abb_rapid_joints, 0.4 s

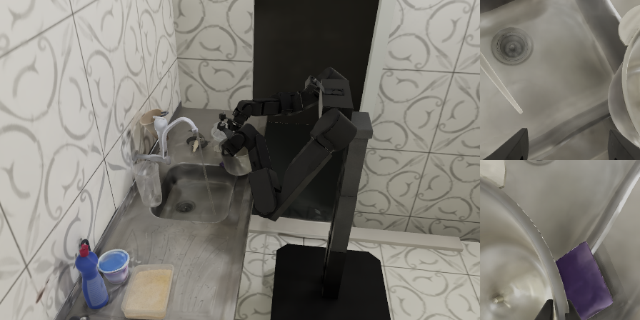R joints -35 40 43 -107 -60 -14 71, 450 -158 154, 37 41 -84, 53 -83 -17, 6. L joints 41 -26 -46 122 38 38 -88, 424 75 240, 51 -37 -78, -45 -88 13, 45. Camera 161 1562 1226, 11 -82 -56, -99 -14 0
T_ROB_R: MoveAbsJ [-35.4,39.9,42.5,-107.1,-59.9,-14.5,70.7], vmax, fine, tool0;
T_ROB_R: g_MoveTo 5.8;
T_ROB_L: MoveAbsJ [40.9,-26.0,-46.1,121.8,38.3,38.3,-87.9], vmax, fine, tool0;
T_ROB_L: g_MoveTo 44.5;

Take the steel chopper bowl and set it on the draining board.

T_ROB_R: MoveAbsJ [-37.2,37.1,43.3,-109.6,-57.0,-19.3,71.8], vmax, fine, tool0;
T_ROB_R: g_MoveTo 0.0;
T_ROB_L: MoveAbsJ [45.4,-27.2,-51.2,120.9,44.3,41.0,-85.6], vmax, fine, tool0;
T_ROB_L: g_MoveTo 45.1;
